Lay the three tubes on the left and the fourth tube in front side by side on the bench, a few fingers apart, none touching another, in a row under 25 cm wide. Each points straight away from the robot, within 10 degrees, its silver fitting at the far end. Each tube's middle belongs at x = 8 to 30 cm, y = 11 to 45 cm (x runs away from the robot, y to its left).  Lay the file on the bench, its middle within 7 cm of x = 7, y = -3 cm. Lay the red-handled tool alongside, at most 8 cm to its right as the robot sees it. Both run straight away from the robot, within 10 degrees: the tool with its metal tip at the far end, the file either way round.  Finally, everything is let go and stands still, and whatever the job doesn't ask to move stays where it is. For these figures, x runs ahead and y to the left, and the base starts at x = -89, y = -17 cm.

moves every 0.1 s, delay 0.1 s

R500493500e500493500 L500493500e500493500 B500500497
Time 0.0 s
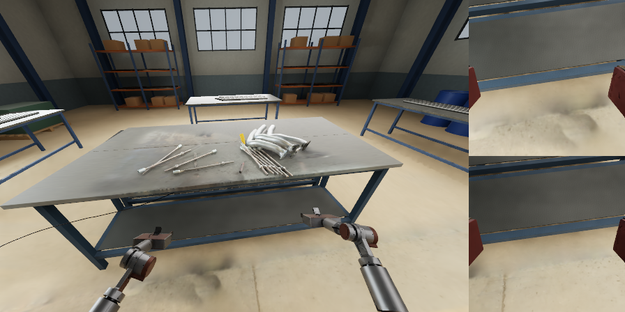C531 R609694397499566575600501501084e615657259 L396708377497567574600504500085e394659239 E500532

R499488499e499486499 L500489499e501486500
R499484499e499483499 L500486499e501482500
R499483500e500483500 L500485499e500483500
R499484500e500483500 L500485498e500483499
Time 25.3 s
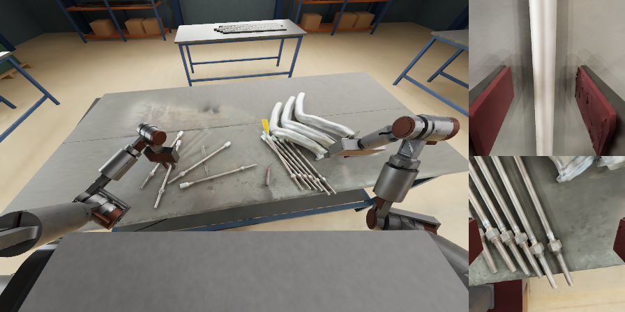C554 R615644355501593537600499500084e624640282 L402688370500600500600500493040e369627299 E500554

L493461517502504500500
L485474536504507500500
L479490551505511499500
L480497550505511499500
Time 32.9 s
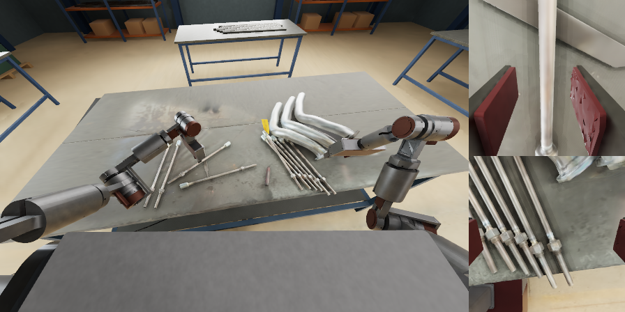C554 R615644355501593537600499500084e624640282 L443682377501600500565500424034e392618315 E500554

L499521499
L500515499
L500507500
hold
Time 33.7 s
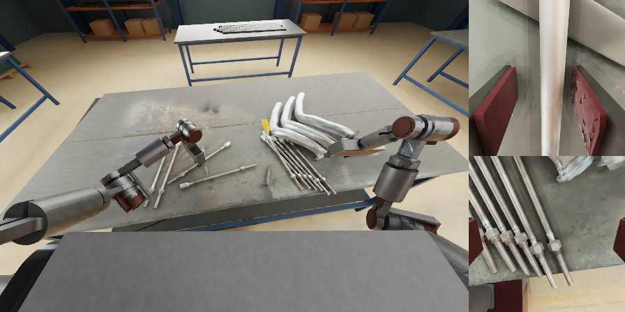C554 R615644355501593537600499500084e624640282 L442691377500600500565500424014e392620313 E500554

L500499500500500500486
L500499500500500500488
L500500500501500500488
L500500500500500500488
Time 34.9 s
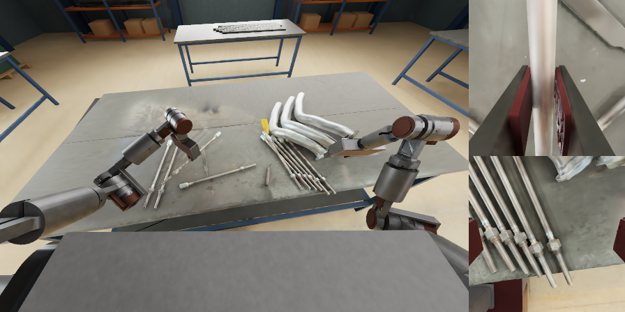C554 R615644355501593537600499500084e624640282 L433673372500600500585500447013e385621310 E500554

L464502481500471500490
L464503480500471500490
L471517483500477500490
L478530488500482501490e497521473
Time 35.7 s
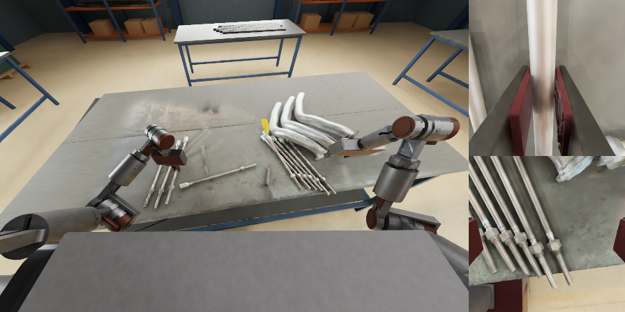C554 R615644355501593537600499500084e624640282 L415686363500600500600500495013e378634295 E500554

hold
hold
L500504500
L500509500
L500510500
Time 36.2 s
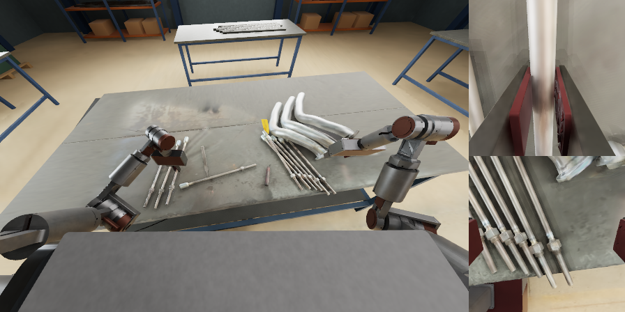C554 R615644355501593537600499500084e624640282 L415688363500600501600500495013e378634294 E500554

L500509500
L500505500
hold
hold
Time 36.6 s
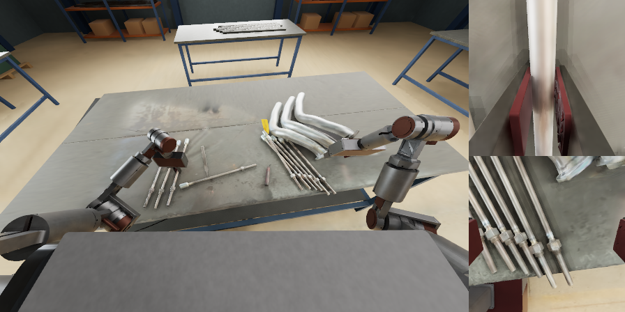C554 R615644355501593537600499500084e624640282 L415690363499600501600501495013e378635293 E500554

hold
L500499500500499500528
L500498500500499500528
L499489500500500500515
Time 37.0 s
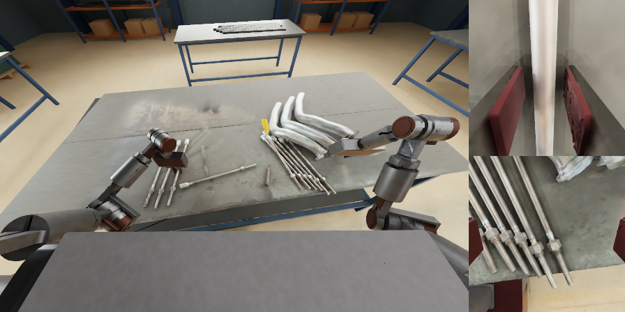C554 R615644355501593537600499500084e624640282 L415690363499600501600501495039e378635294 E500554

L500480500
L508469499500493500500
L515461499500485499500
L528475498500475499500
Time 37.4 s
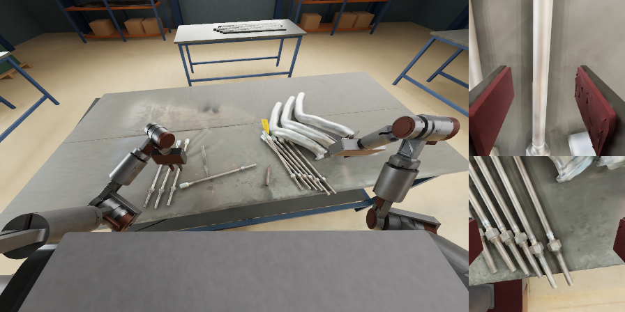C554 R615644355501593537600499500084e624640282 L418678362500600500600500507039e384635296 E500554

L538490497500465500500
L542498495500464500500
L542501495500464500500
L543501495499463499500
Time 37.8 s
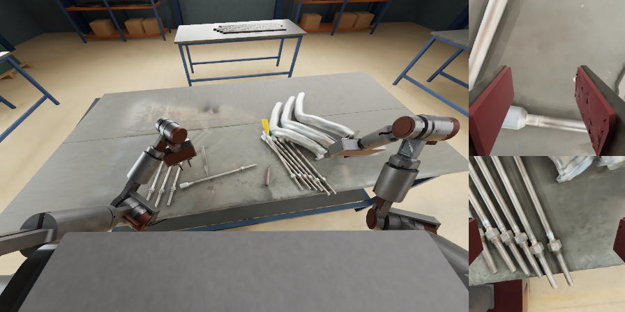C554 R615644355501593537600499500084e624640282 L432676361499600501585500553039e400636296 E500554

L542501495500463499500
L542501495500464500500
L543501495500464500500e535495496
L542501495500463499500e530494497
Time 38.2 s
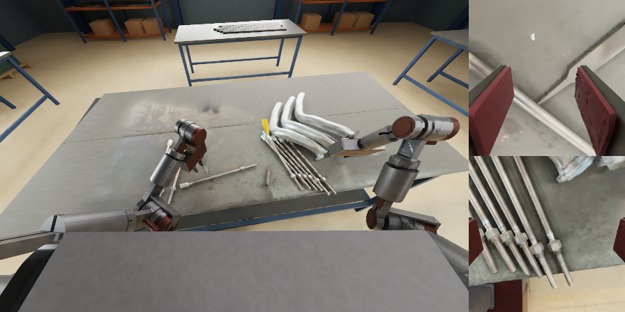C554 R615644355501593537600499500084e624640282 L453677359499600501533499594039e423637292 E500554

L540501495500464499500
L539501496500467500500
L536501496499470500500e512492505
L525500497500479500500e500494508
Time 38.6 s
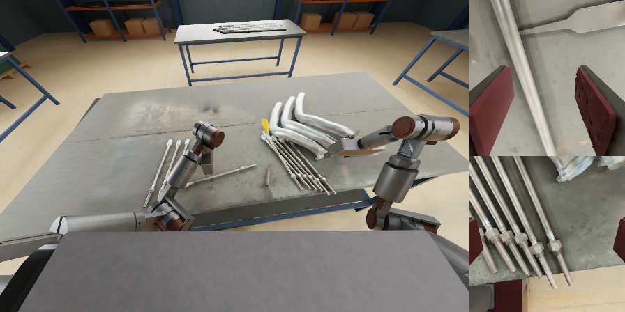C554 R615644355501593537600499500084e624640282 L467678357500600501486499599039e433634291 E500554

L515499499500487500500
L507499499500493500500
L502499500
Le496499503
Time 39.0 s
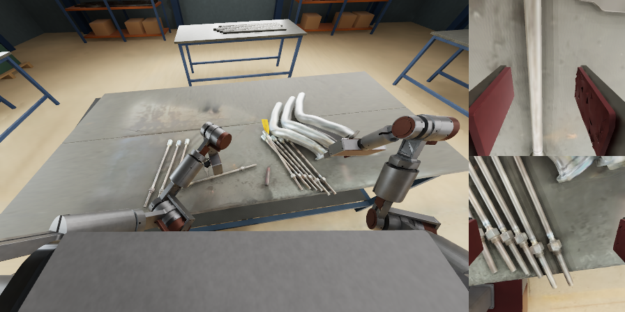C554 R615644355501593537600499500084e624640282 L473678357500600501469499595039e434633292 E500554

Le496499503
hold
hold
hold
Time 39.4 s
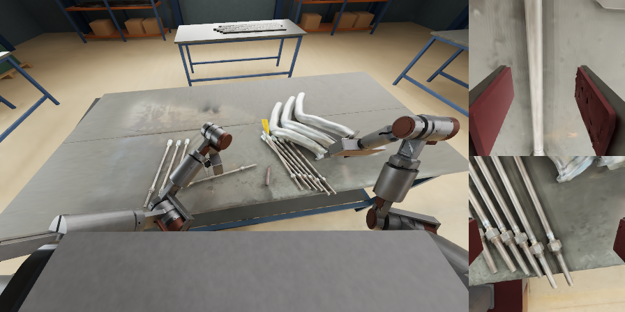C554 R615644355501593537600499500084e624640282 L473678357500600501469499595039e433634292 E500554

L498506495
L495514490
L496522491
L498528495e482508497
L499523497e482505501
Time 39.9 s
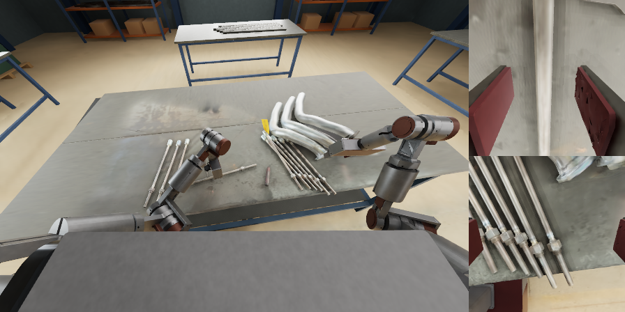C554 R615644355501593537600499500084e624640282 L472687354500600501469499595039e431636289 E500554

L498516499
L499507500
hold
hold
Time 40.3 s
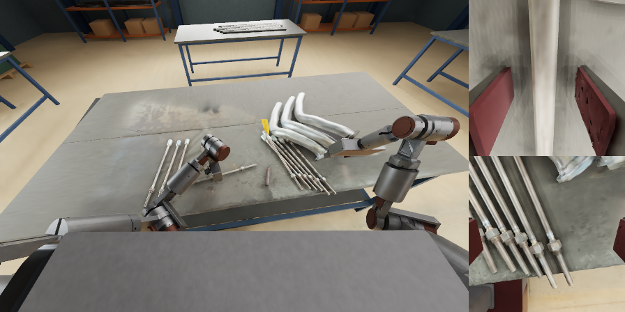C554 R615644355501593537600499500084e624640282 L471691354500600501469499595039e427638289 E500554

hold
L501500500500501500460
L500500500500501500460
L500499500500500500481
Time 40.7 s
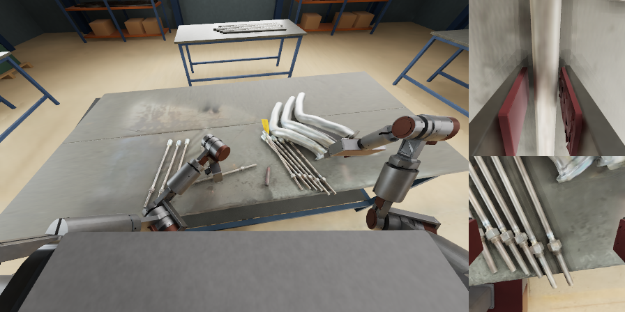C554 R615644355501593537600499500084e624640282 L472691354500600501470499595013e427638289 E500554

L500499500500500500488
L500500500500500500488
L500500500500500500488
L500493500
L500486500
L500474501500501500490
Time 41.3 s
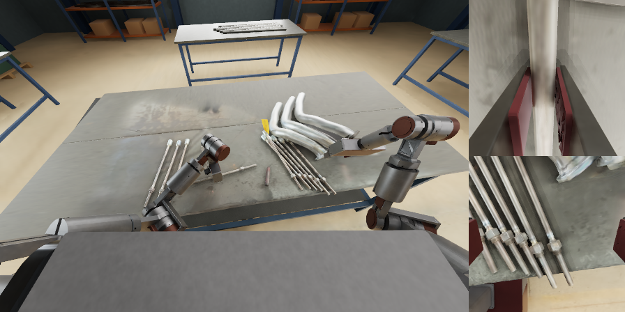C554 R615644355501593537600499500084e624640282 L471689353499600501470499595013e427637290 E500554

L499463501
L490465505500513499490
L481472509500525500490e469488527
L475485512500529501490e458488528
